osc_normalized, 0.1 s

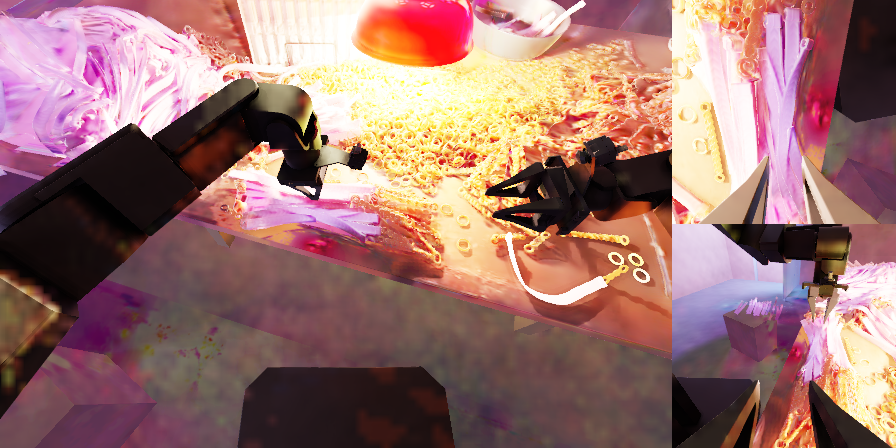R 470 -216 208, -2 99 -17, 100 2 0, 37. L 558 64 123, -3 -17 -99, -98 20 0, 25. Base. Camera 219 27 577, 50 0 -86, -1 -100 0

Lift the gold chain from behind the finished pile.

[0.000, 0.000, 0.000, 0.000, 0.000, 0.000, 0.24, 0.000, 0.000, 0.000, 0.000, 0.000, 0.000, 0.48, 0.029, 0.008, 0.005]
